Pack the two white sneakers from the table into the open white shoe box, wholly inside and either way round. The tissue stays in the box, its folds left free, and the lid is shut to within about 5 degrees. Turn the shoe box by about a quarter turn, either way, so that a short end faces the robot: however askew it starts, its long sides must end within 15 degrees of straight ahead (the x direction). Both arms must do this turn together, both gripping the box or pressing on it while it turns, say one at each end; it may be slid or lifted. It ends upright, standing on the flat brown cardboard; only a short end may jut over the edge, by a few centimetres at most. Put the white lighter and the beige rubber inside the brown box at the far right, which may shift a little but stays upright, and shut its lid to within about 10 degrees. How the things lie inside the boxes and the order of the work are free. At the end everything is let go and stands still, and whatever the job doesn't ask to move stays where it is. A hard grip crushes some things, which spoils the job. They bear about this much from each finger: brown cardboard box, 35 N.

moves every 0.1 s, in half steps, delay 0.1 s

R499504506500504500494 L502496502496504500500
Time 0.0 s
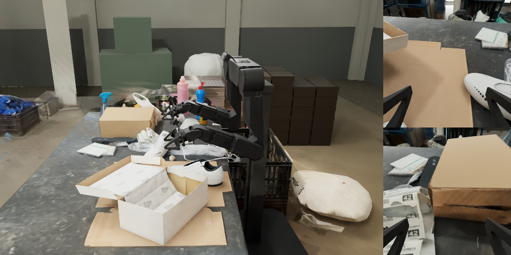C520 R451674763408537489489501599099e565685787 L463674651407536491490498599099e581685652

R496510514500506500494 L504490500492506497500
R495522530500512498476 L510480503483514494500
R493536542500520496480 L513464506476522495500
R494548552501524492468 L515456506472524497500
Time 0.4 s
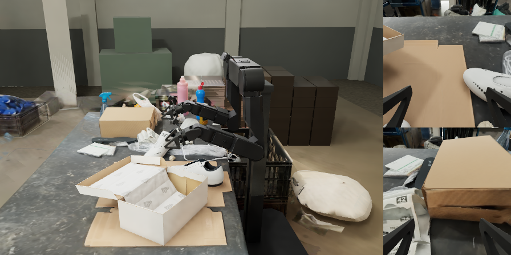C520 R450675767407537495495500600077e565685787 L465674653408540496498506600099e581684648

R495552546497522492480 L515456506472526495500
R494552550499524494468 L513452509472528495500
R494552550499524494480 L511448505470526497500
R493550544497522494470 L513450509472526497500
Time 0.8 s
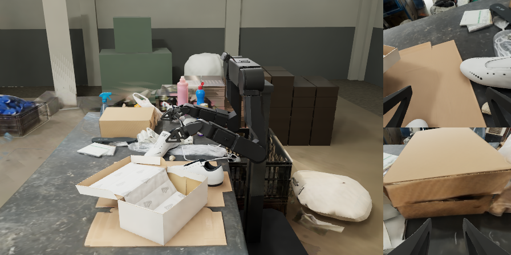C520 R448682777408539510511500599034e566686784 L469669654412546505518525595099e580680634

R491548545499522494481 L515452512472526497500
R478536536499518494481 L513452509472526497500
R467526525498512496493 L513452509472528497500
R458514513498506500500e457498505 L511454509470526497500
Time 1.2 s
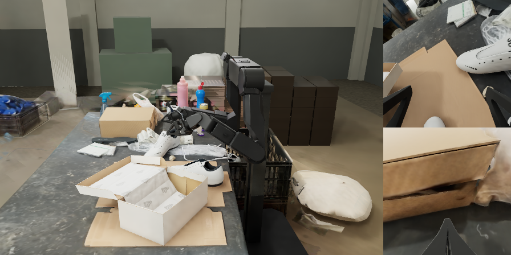C520 R446689786412542522524499597000e564686782 L472662657417554512538540584099e575673621

R457514509e457496509 L513456509470526495500
R451510507 L510458515474528495500
R449506510 L507462513472528495500
R463490510502502502500 L504472517475526493500
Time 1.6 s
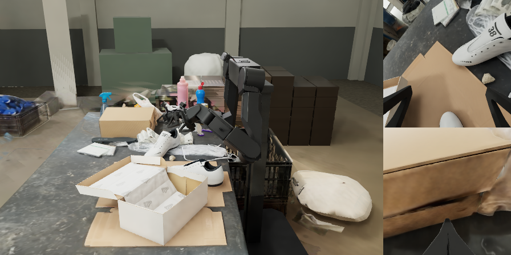C520 R439691787413542524527500596000e557686782 L475657659424562517557551565099e567664609

R477478511502504504500 L500476518475526493500
R489458509503504506500 L497486524477528491500e435432453
R491444509505504511500 L490490521477528489500e431424454
R492424503504502517500 L486502517473528485500
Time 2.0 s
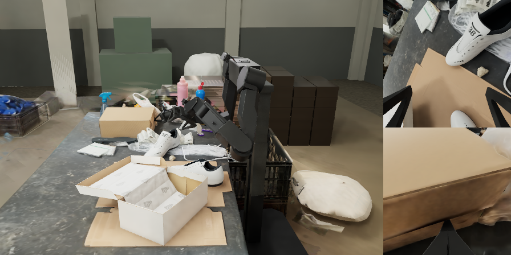C520 R435688789413541526529499596000e552685782 L477653665433570522572556542099e555654602

R492416501504502517500 L479508522477524485500
R492408495504500521500 L477514530480526484500e420440491
R491406493506498521500 L474518537482526484500e416436497
R492408485506494519500 L472518531478526483500
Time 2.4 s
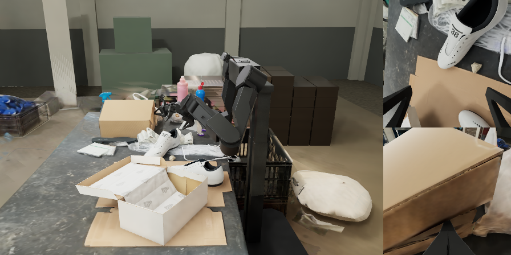C520 R435675789410533528530500595000e551685782 L475655671446581523584552517099e541643599

R490408481504492521500 L473522527478524481500
R492410477504488519500 L469522541480526482500e413446527
R493414471504486517500 L470518549484528482500e408436530
R492416465504484517500 L468516535478526483500
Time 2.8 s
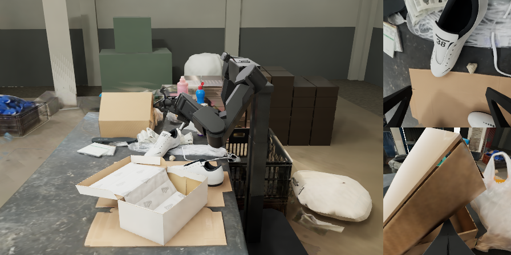C520 R434661784406523523524500597000e548685783 L472660678461590520591541491099e525633602

R492420459502482514500 L470520539480526482500
R493428451501480510500 L470524549482526482500
R496432447501478510500 L469518543480524484500e417428557
R496440441501476508500 L469518541480526484500e419414561
